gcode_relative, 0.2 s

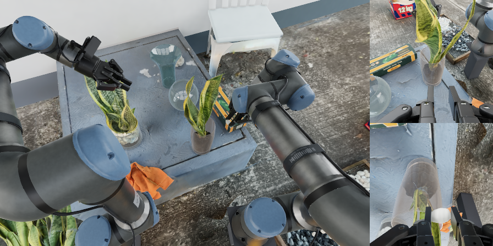R 362 -237 539, -11 47 -87, -98 -22 0, 26. L 443 143 708, -20 -78 -60, -97 24 2, 20. Camera -104 -25 1251, 55 -3 -83, -10 -99 -3

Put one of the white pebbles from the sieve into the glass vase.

T1 G91 G1 X19.6 Y32.7 Z-7.8 A0.3 B-0.1 C0.0 S0.0
T2 G91 G1 X0.0 Y0.0 Z0.0 A0.0 B0.0 C0.0 S20.9
